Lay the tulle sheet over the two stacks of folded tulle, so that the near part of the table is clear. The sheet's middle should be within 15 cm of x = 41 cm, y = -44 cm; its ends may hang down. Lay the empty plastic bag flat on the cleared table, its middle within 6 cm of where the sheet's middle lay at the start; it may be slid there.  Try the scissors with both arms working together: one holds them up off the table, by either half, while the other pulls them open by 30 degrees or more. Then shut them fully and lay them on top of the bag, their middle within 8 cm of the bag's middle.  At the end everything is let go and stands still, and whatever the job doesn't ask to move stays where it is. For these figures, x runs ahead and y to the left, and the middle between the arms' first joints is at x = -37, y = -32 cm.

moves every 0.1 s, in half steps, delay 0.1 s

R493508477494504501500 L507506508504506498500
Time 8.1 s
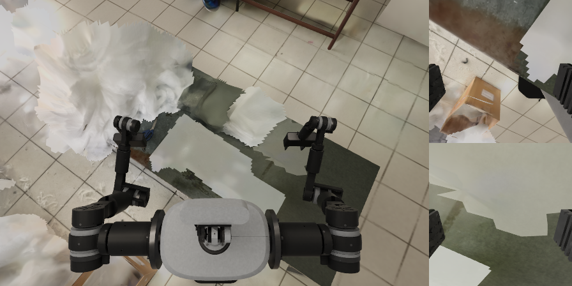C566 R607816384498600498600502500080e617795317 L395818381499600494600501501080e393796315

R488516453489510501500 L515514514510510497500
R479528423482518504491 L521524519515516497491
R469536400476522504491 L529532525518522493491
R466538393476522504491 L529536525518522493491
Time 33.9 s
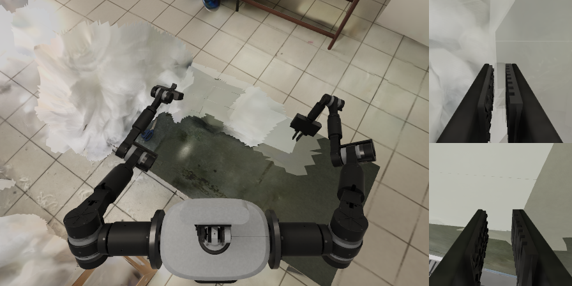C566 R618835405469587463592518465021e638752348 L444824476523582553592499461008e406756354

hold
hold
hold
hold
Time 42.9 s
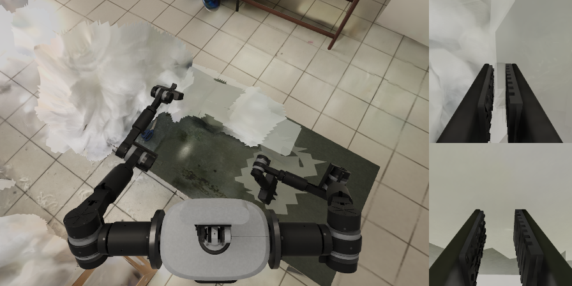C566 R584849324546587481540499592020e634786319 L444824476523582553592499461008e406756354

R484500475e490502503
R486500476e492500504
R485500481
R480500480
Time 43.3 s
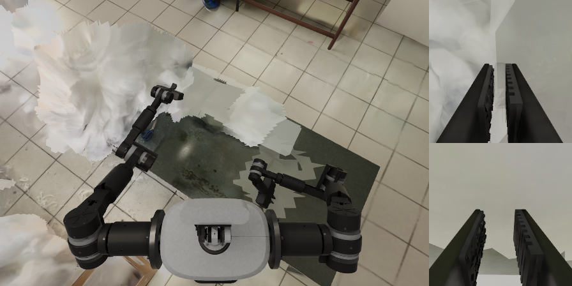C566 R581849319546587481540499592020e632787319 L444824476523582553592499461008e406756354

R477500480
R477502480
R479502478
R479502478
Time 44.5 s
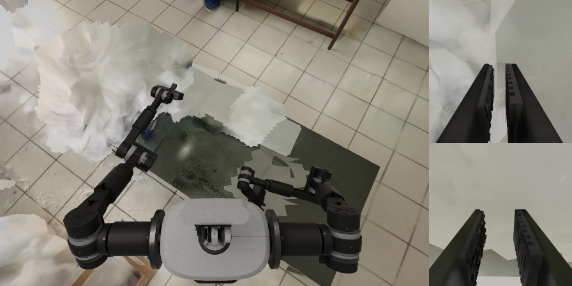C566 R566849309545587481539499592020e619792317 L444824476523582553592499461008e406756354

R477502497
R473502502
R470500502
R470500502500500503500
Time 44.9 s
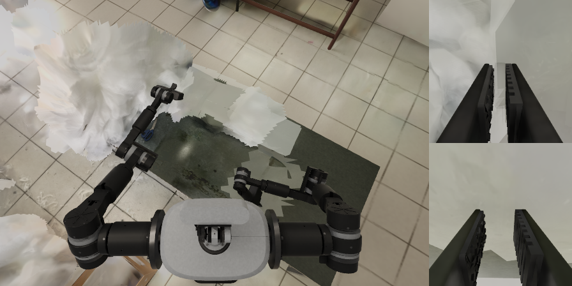C566 R561849309544588481540500592020e615793317 L444824476523582553592499461008e406756354

R470500502e480496510
R470500502e477496510
R471500505502500501500
R479500504
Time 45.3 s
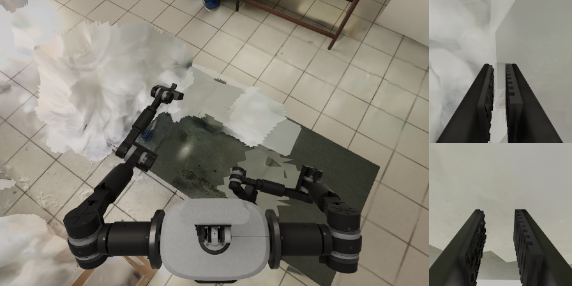C566 R555849309543588481540500592020e610792319 L444824476523582553592499461008e406756354

R479500504500500503500
R475500506502500504500
R473500509
R473500509500500503500
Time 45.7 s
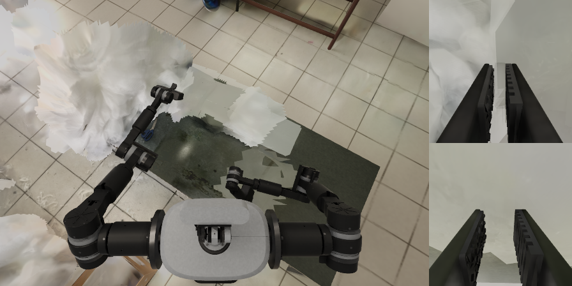C566 R551849310542589482540500592020e606792319 L444824476523582553592499461008e406756354

R470500510
R470500510502500504500
R471500508
R477500507
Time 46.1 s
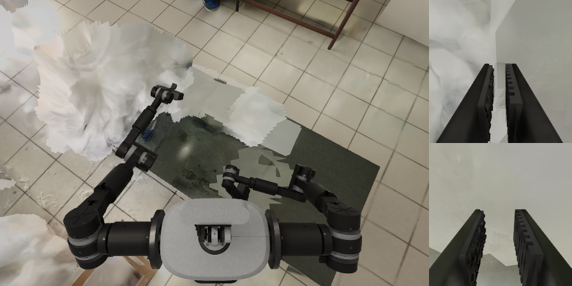C566 R545849312540590483540500592020e601792320 L444824476523582553592499461008e406756354

R477500510502500504500
R476500512
R476500512502500504500
R473500512
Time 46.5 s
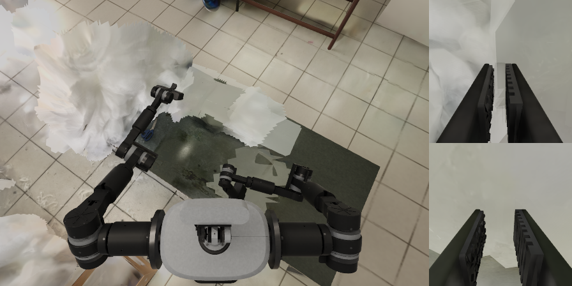C566 R540849314538591484540500592020e598791320 L444824476523582553592499461008e406756354

R473500512502500504500
R472500514
R473500512502500504500
R477500510
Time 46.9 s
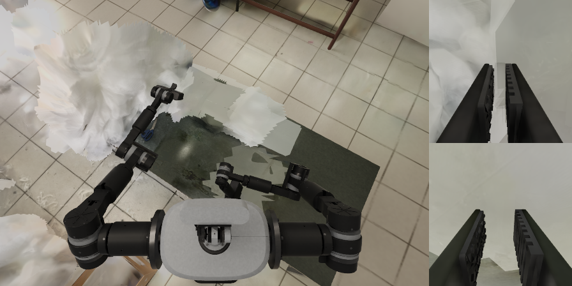C566 R534849317535592485539500592020e594791321 L444824476523582553592499461008e406756354

R479500511500500503500
R475500513502500504500
R475500513502500504500
R476500514502500504500
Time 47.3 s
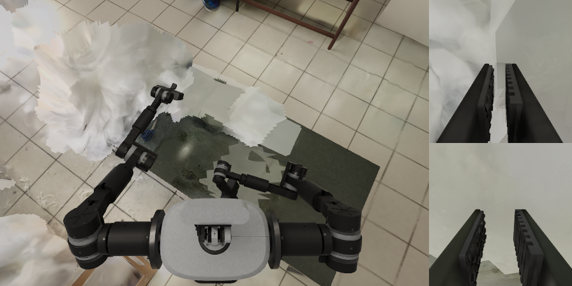C566 R529849319533593486539500592020e591790322 L444824476523582553592499461008e406756354

R476500514502502504500e485502496
R475500513502502504500e485502493
R473500512501500506500
R477502513
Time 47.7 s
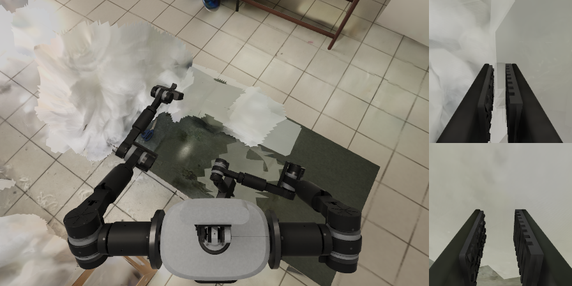C566 R524849323529595487540500592020e588789322 L444824476523582553592499461008e406756354

R477502513502500504500
R475502513504500505500
R476500514502500504500
R476500514502500504500
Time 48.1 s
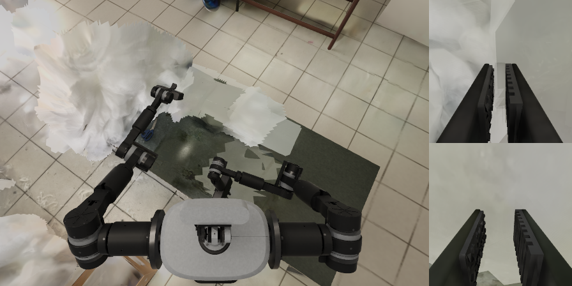C566 R519850325526596488540500592020e585788322 L444824476523582553592499461008e406756354

R475500513502500504500
R475500513502500504500
R475500513502500504500
R479500511502500504500
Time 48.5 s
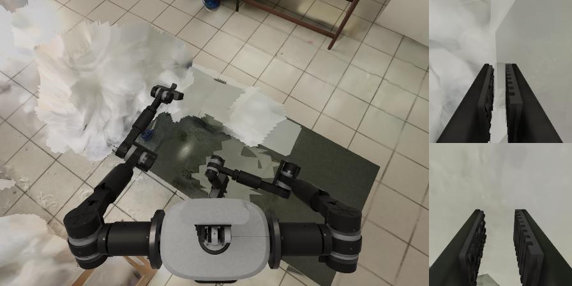C566 R514850328523597490540500592020e582787323 L444824476523582553592499461008e406756354

R477500513502500504500
R476500514502502504500
R476500514502502504500
R476500514502500504500
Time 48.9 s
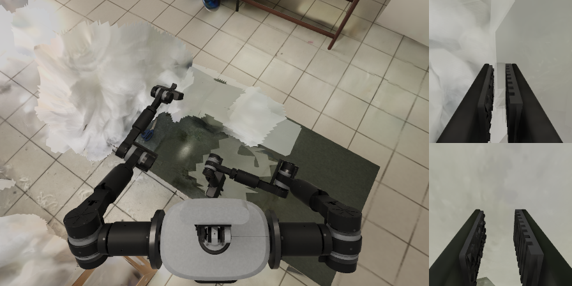C566 R509850331520598491540500592020e579786323 L444824476523582553592499461008e406756354

R475500513502500504500
R475502513502500504500
R476500514502500504500
R479500511502500504500
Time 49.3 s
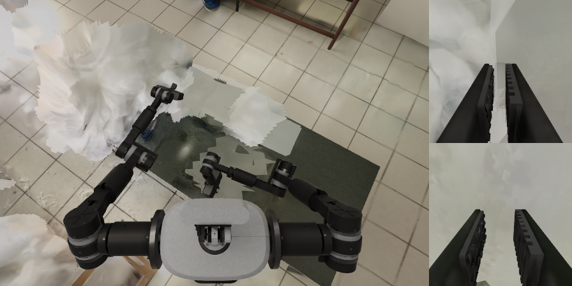C566 R503850334517598493540500592020e576784324 L444824476523582553592499461008e406756354

R479500511502500504500
R476500514502500504500
R476500514502500504500
R477500513502500504500
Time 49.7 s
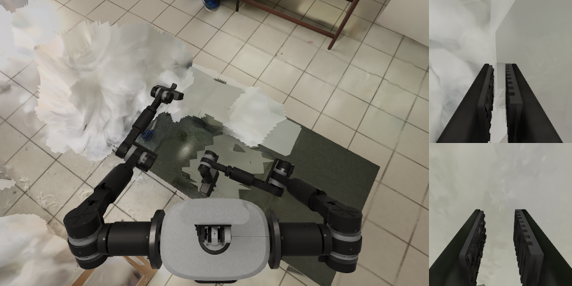C566 R498850337514599494540500592020e573783324 L444824476523582553592499461008e406756354

R480500513
R483500509500500503500
R484500508502500504500
R485500509
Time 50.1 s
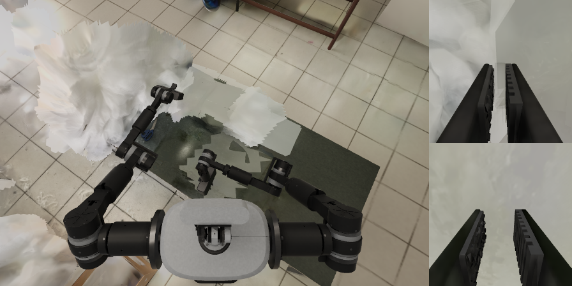C566 R494850339511599495539500592020e570782324 L444824476523582553592499461008e406756354

R487502507500502503500
R487500507
R491500505
R495478504
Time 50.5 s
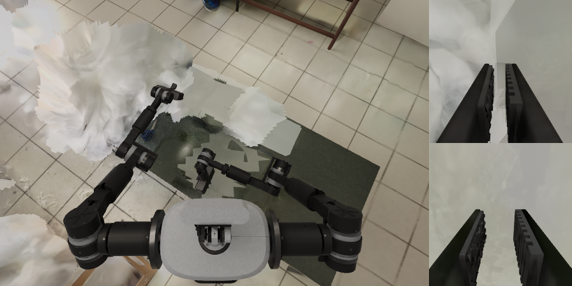C566 R491850340510599496540500592020e569781325 L444824476523582553592499461008e406756354

R499456502
R498470503
R498494503
hold
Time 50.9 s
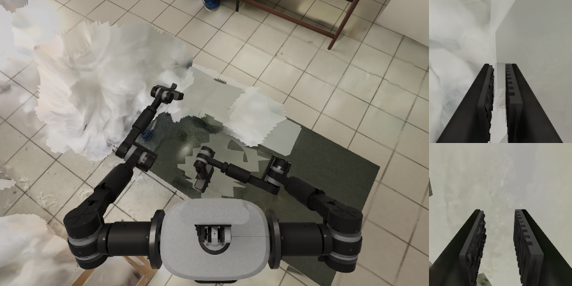C566 R491845341510599496540500592020e568780326 L444824476523582553592499461008e406756354

hold
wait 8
L500500500500500500523
L500500500500500500523
L500500500500500500512
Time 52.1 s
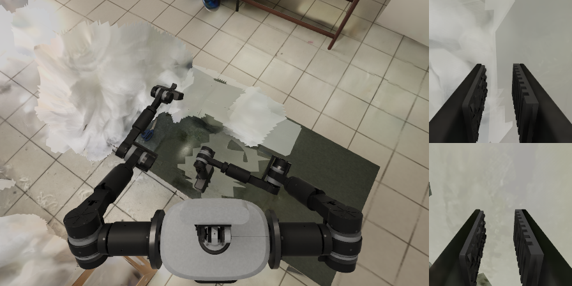C566 R491845341510599496540500592020e568780326 L444824476523582553592499461024e406756354

hold
hold
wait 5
R505492506498504506500 L496484489
R510484513497508510500 L492470481
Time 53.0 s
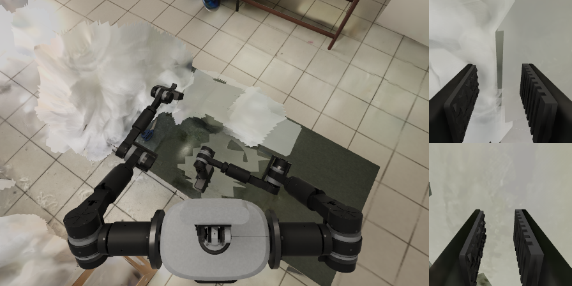C566 R491844341509600495540501591020e569780326 L444822476523582553592499461030e405757353

R520476526495514516500 L474474462495500504500
R526468532492520524500 L457480441488498506500
R532466537492522524508 L446492433482496507500
R533466538492520524508 L441502429478496508500
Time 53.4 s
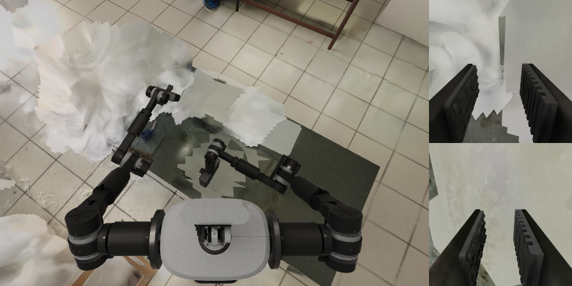C566 R494838346493599490550512586023e580783327 L437817466520586548593499462030e399764349

R532466537493520525507 L435512424474496510507
R533468536494522524504 L429518422471494511507
R532468534492520524506 L427522421471494511505
R530466536492520524505 L427522421471494511500
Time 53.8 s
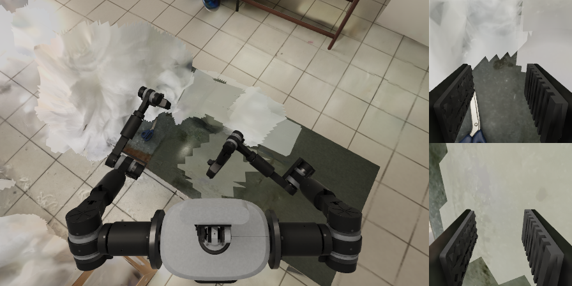C566 R499830353473595487558527577034e593787326 L423820449511595529594499466038e391767346

R530468536492522524505 L430524423473494509505
R532468534492520524500 L434526429474494510500
R526476528494516518500 L445534440478494508500
R520482520496512512500 L457540451482496507500
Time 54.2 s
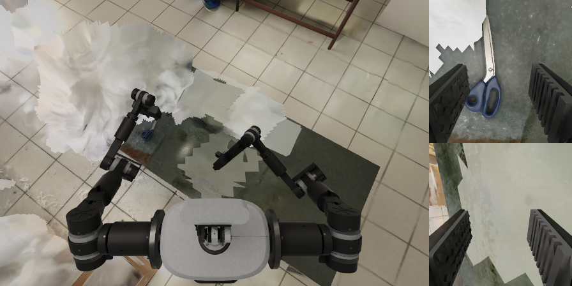C566 R505822360454588486562543566041e603790323 L409826433503600509595500470043e385769344

R511492509498506506500 L468548466486498505500
R505500504 L479554478492498504500
L490546487
L499536494
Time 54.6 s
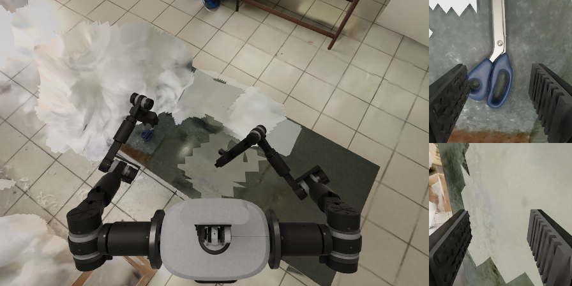C566 R506820362450585487562546563041e605791322 L404835426500600501596500472043e384771342

L501520498
L501506498
hold
hold
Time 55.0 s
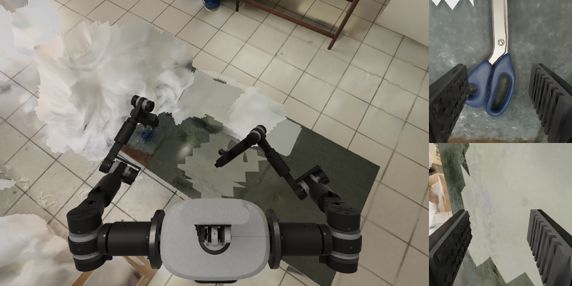C566 R506820362450585487562546563041e605791322 L403839426500600500596500472043e384772342

L498508506
L499516512
L499526514500496500500
L498532522
L501530516498496499500
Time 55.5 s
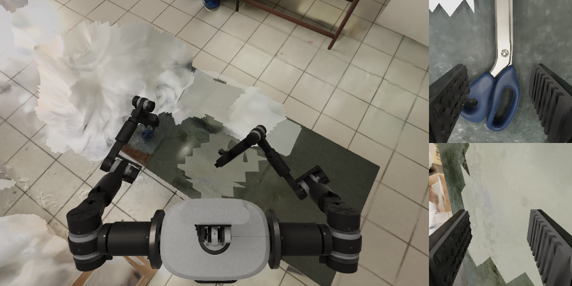C566 R506820362450585487562546563041e605791322 L403844428500600501596500473043e386770343

L500522510
L501520506
L502518501
L501514498
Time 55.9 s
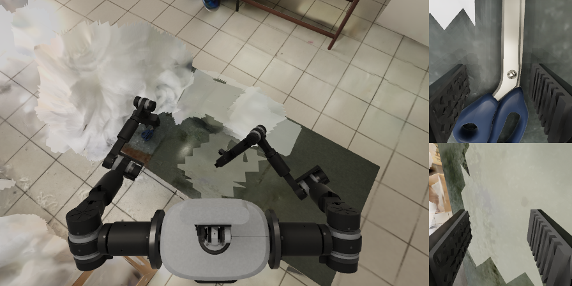C566 R506820362450585487562546563041e605791322 L403849430500600500597500475043e388768346

L501510498
L500506500500500500460
L500502500500500500460
L500500500500500500473
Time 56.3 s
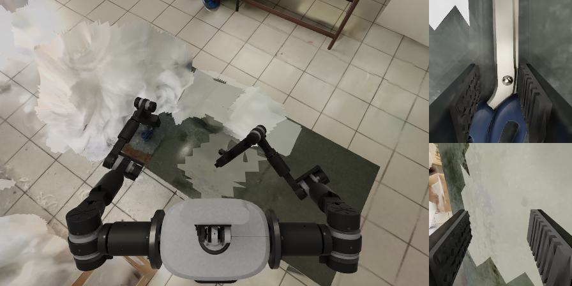C566 R506820362450585487562546563041e606791322 L403851430500600500597500475025e389768346

L500500500500500500477
L500500500500500500477
L500500500500500500477
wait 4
R500496503497508510500 L500482500
R499490507494516521500 L500466500
R503488512488528531500 L512448494502494501490
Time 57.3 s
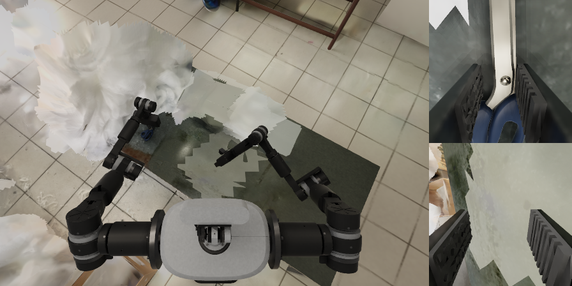C566 R506819363444582488562551560041e607793319 L403849430500600500597500475024e389768345

R503486515484536543500 L525436487500486500490
R506488515483536545500 L546442477501478498490
R509490515483536545500 L559448470501472498490
R506488515483536545500 L580456456500464500490
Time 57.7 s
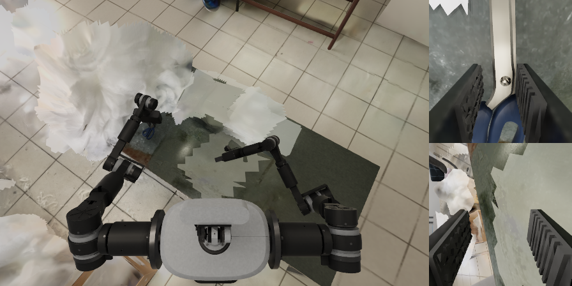C566 R506814367419559498554575538041e611802303 L410836427500600500599500489023e390772343

R506490512481536544500 L595460449500456500490
R503488512483536545500 L606464445501456498490
R503486512483536545500 L607466444501454498490
R503486512482536547500 L610466443500454497490
